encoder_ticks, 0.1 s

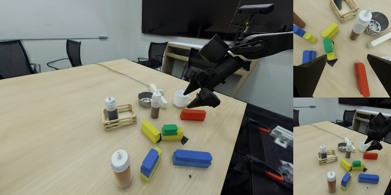R joints 26 112 94 -41 -9 -18, 428 241 182, 37 36 -85, 72 -69 2, 86. Camera 256 591 421, 65 -50 -57, -59 -81 4
2346,3327,3113,1580,1943,1846,86

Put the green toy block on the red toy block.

2412,3432,3168,1583,1928,1803,86
